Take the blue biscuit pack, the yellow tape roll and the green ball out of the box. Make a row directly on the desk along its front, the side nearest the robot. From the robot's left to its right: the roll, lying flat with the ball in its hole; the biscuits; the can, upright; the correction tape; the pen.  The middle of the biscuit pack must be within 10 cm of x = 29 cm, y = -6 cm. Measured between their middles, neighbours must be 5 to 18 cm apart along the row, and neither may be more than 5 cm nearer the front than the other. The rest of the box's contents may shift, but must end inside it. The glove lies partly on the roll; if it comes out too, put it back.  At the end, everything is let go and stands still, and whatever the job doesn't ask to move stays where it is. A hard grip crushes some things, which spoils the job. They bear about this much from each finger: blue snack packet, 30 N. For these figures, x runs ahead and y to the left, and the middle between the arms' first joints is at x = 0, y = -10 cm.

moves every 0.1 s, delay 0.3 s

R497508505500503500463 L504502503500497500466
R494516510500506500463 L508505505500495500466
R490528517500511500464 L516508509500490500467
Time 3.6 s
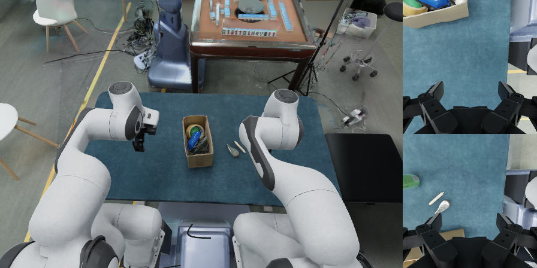C559 R564711362500600499495499400085e559625245 L442710369500600499493499400085e434626251

R485540521499514500479 L522513513500487500481
R482549524498516501494 L526517516499485499500
R486541518497513501500 L520516514498488499500
R487541519497513501500 L521518515498487499500
R487540520497515502500 L522517517498486499500
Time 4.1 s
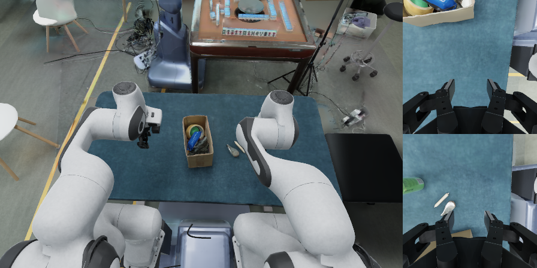C559 R561717368501600502484503401048e558623250 L446711371499600501503501400051e435625253

R485542524498517502500 L526517519498483499500
R487536520498514501500 L522515517498486499500
R487538521498514501500 L522515518498486499500
R486539524498515502500 L523516519498485499500
R484542527498516502500 L525517520498483499500
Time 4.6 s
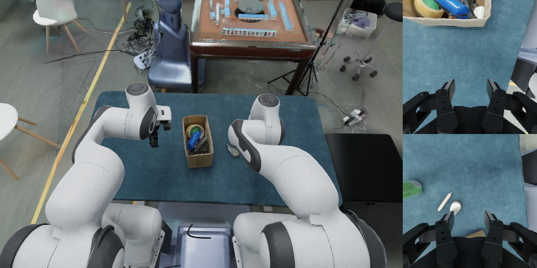C559 R557730374501600501468502405048e558619264 L454716375499600501519501402051e437622259

R487536523498514502500 L521515518498486499500
R486538524498514502500 L522516518498486498500
R485540526498515502500 L523517519498485498500
R484543528498517501500 L526518520499483498500
R487537524498513501500 L522516517498486499500
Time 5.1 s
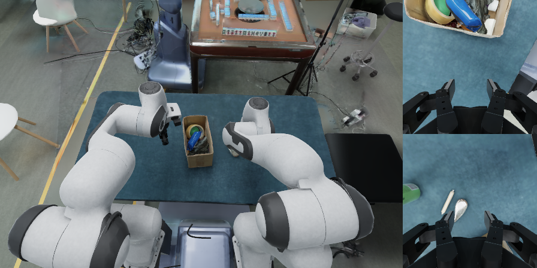C559 R553742381501600502453502412048e557618280 L461720379499600501535501406051e439620267

R488540525498513500500 L524517518498485499500
R489541527498514499500 L525517519498484498500
R488544529498515499500 L528519521499482498500
R491536523498511500500 L522516518498486498500
R491534521498510500500 L527519520498484498500
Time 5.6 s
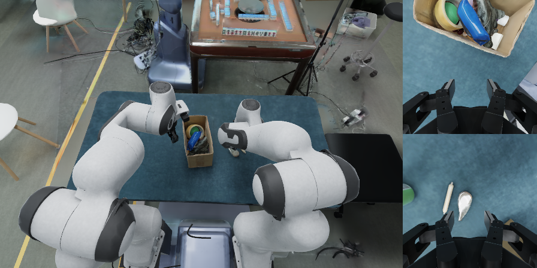C559 R547754389500600501438501422048e558620296 L469724384499600501551502414051e441619275

R492531519499509500500 L531521523498480498500
R494523515499507499500 L527519521498483499500
R496516510499504499500 L531522522498482499500
R497511506 L530522523498482499500
R498507505 L526520523499483500500
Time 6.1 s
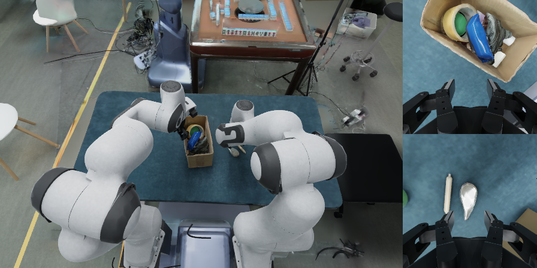C559 R544764396499600500428500431048e559623309 L478728389500600501568501426051e443618285

R499505503 L523519522499485501500
R499505503 L519518520499487501500
R499506502 L517516518499488500500
R499505501 L514514516499490500500
R500504501 L512513514499492501500
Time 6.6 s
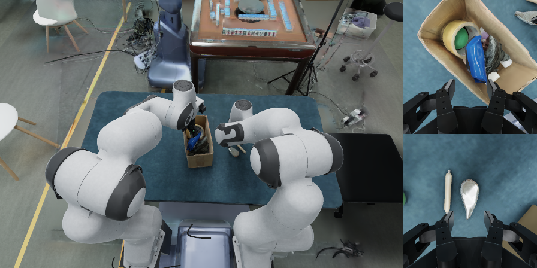C559 R544766397499600500427500432048e559625313 L488734394500600500581500441051e445618295

R501502501 L509511512500493501500
L509510511500494501500
L509510510500494501500
L509510510500494501500
L509510510500495500500
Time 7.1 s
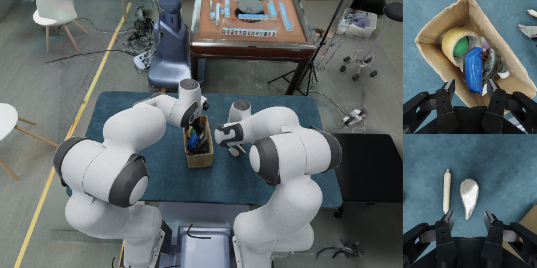C559 R544767397500600499427499432048e559625314 L492736397501600500586500450051e445619302

L507510508500497500500
L505509507
L503508506
L503507505
L503506505
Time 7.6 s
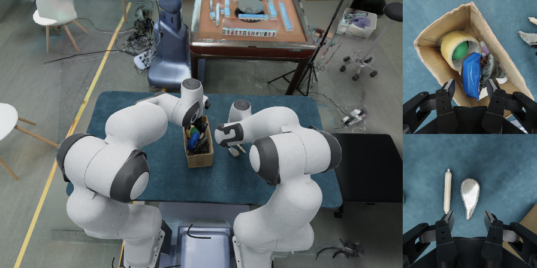C559 R544767398500600499427499432048e560625314 L494737399501600500589499454051e446620304

L503506505
L503506504
L502505503
L501503502
hold
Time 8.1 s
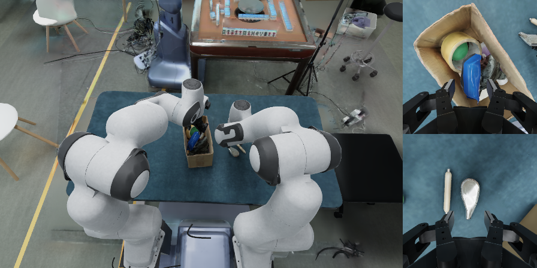C559 R544767398500600499427499432048e560625314 L495738400500600501589500454051e446620305

hold
L499498500
L499498499
L498499499
L498499498
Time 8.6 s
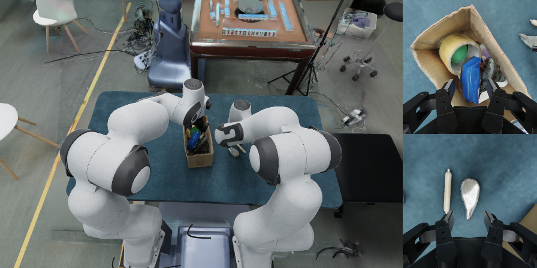C559 R544767398500600500427500432048e559625314 L495739401500600500589500454051e446621307

L498499498
L498499498
L498499498
L498499498
R500500498 L498499498
L498499498
L498499498
L498499498
L498499498
L498499498
L498499498
L499500498
L499500498
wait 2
R499509500500499500500 L501508500
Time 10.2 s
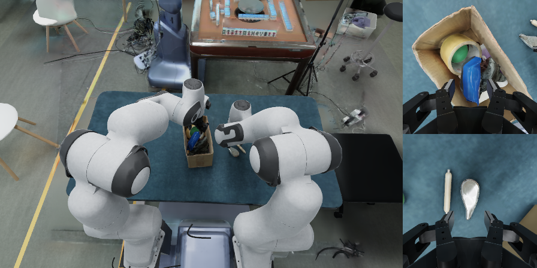C559 R544767397500600500427500432048e559625314 L495739400500600500589500455051e446621307

R497518499500497500500 L501516500499502500500
R497528499 L501523501
R497535501 L503527503
R498532503 L505525505
R499529505 L506526506
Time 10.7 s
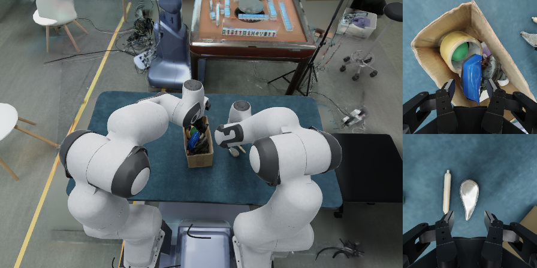C559 R543768396500600500428500431048e559626315 L494740399499600500589501454051e446621307

R499524506 L506526507
R499519508 L506524507
R498516508 L506523507
R498514509 L506521507
R498513509 L505519507
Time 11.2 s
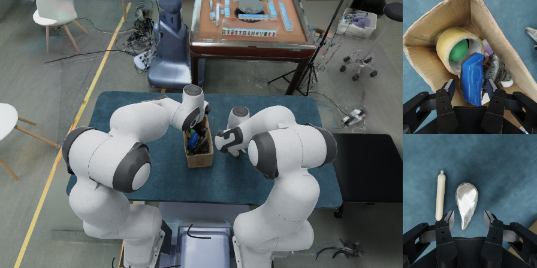C559 R544776395500600499429500429048e560628319 L494747398499600500588501453051e446621310

R498513509 L505518507
R498513509 L505518507
R498513509 L505518507
R498513509 L505517507
R498512509 L505514507
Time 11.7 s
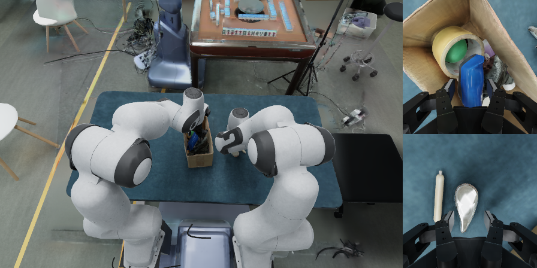C559 R543777395500600500429500429048e560629321 L494751399499600500588501453051e446622313

R498511509 L505512506
R498510509 L505510506
R498509510 L505509506
R498509509 L505509506
R499507508 L505509506
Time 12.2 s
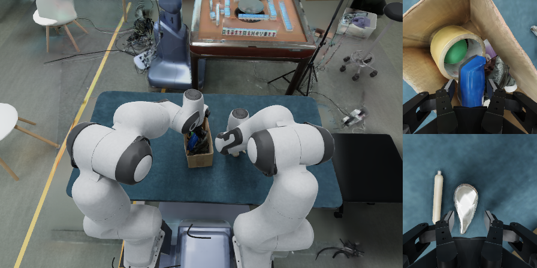C559 R543778395500600500429500429048e560630322 L494753399499600500588501453051e446623315

R499504505 L505507504
R500501502 L505504504
L504500504
R500497499 L502499503
R500497498 L501498502
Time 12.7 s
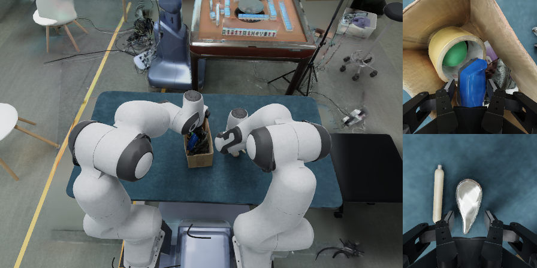C559 R543781397500600499428499430048e560632325 L494755399500600500588500453051e446624317

R500497498 L500498501
R501497498 L499498500
R501497498 L499498499
R501497498 L499499499
R501497498 L499499498
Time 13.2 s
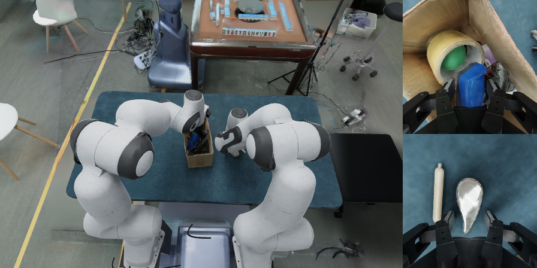C559 R543781398500600499428499430048e560632325 L495755401500600500588500453051e446624318

R501497498 L499499498
R501497498 L499499498
R501498497 L499499499
R501499497
R501500496
R501500496
R501500498
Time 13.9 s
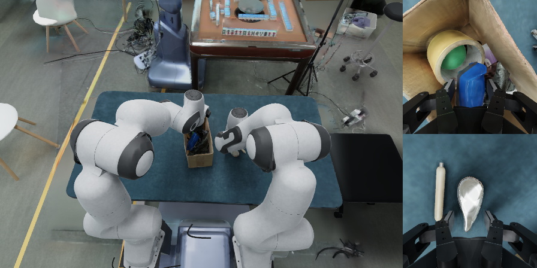C559 R543781398500600500428500430048e560631325 L495755400500600499588500453051e446624318

hold
hold
hold
L500499499501500500483
L500499499501500500483
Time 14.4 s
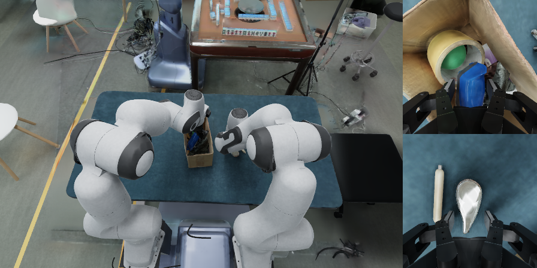C559 R543781397500600500428500430048e560631324 L495755400500600499588500453051e446624318

L500499499500500500483
hold
hold
hold
hold
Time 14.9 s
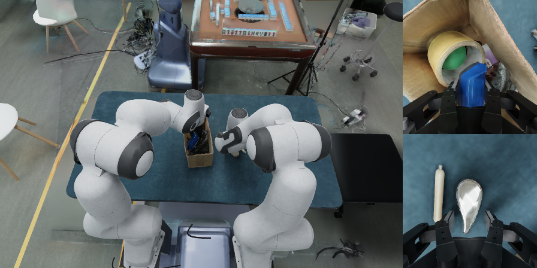C559 R543781397500600500428500430048e560631324 L495755401500600500588500453034e446624318

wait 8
L500499499500500500504
hold
hold
hold
hold
hold
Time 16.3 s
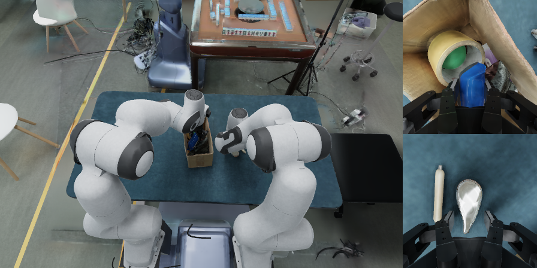C559 R543781397500600500428500430048e560631324 L495755400500600500588500453038e446624318

hold
hold
hold
hold
L500501499500500500494
L500501500500500500494
L500501500500500500494
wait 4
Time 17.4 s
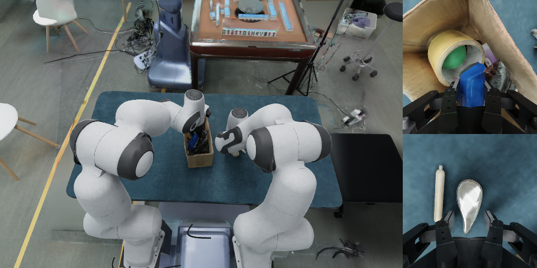C559 R543781397500600500428500430048e560631324 L495755400500600499588500453032e446624318

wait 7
R499500500500500500460 L500493501
R499500500500500500460 L501486501
R499500500500500500460 L501475501
R499500500500500500467 L501466501
R499501499500500500471 L500454502
R499501499500500500471 L500447503
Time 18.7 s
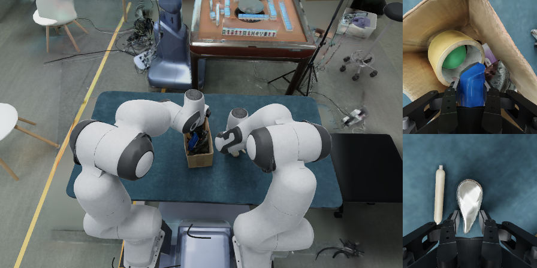C559 R543780397500600500428500430029e560631324 L495754400500600499589500454032e446623316

R499501499500500500471 L500456503
L500461503
L500467502
R499493499500504500490 L500478503499503499500
R500484499500508500490 L501485503499503499500
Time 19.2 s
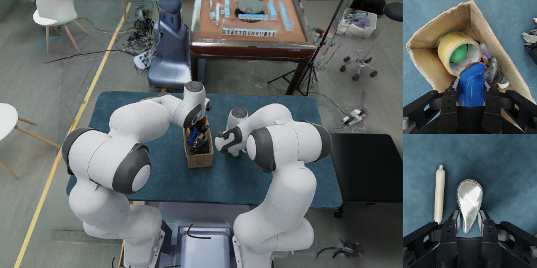C559 R543780397500600500428500430029e560631324 L495739400499600501589501455032e446621308

R501474492500515500490 L501492504499503499500
R502464486500522500490 L501495503499503499500
R503466471501525500490 L501495503499503499500
R505472457501527500490 L501495503499503499500
R504482457501521500490 L500495504
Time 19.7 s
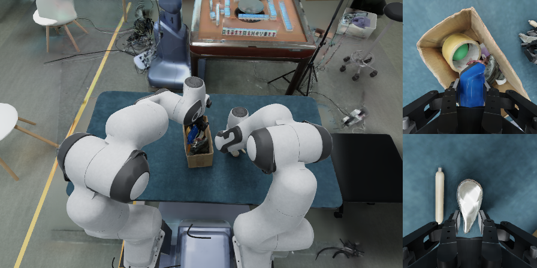C559 R544777397500600499422499437029e559629321 L495735400499600501589501455032e446620304

R506489451501521500490 L500496504
R507492450501522500490 L499498503
R507493457502519500490 L498500502
R507493455503520500490 L498501501
R508492453503522500490 L498502501
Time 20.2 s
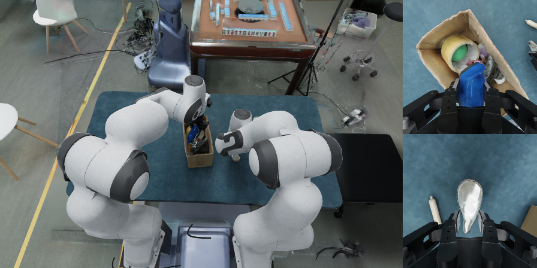C559 R545772385500600497409499460029e558624310 L496733400500600500588500453032e446620304

R507492459503520500490 L499502501
R508493456504521500490
R507493457504521501490
R507494458504520501490
R506501465504516500490
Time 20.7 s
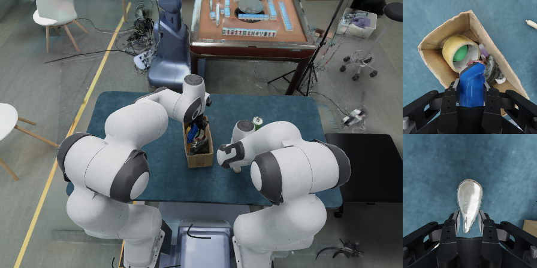C559 R547771370501600497402500481029e558620300 L495733400500600500588500453032e446620304

R504506473504513500490
R502509481503511500490
R500511488503508500490
R499512493502505500490
R499513497502504501490
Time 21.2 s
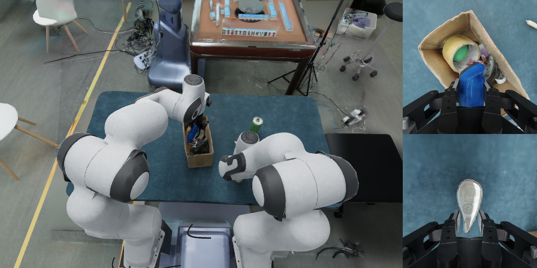C559 R550773358500600498400500497029e558619294 L495733400500600500588500453032e446620304

R499514498501503500490
R500515498501503500490
R500515499
R501514500
R501511501
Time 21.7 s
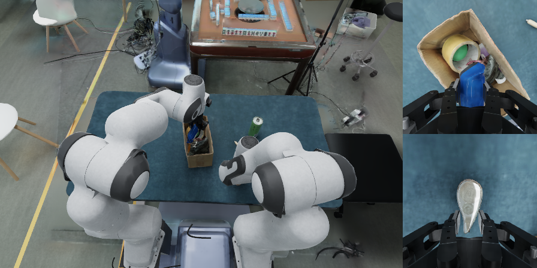C559 R549776357500600499400500500029e558619296 L495734400500600500588500453032e446620304

R502508501
R502505502
R502503503
R502503503
R502503503
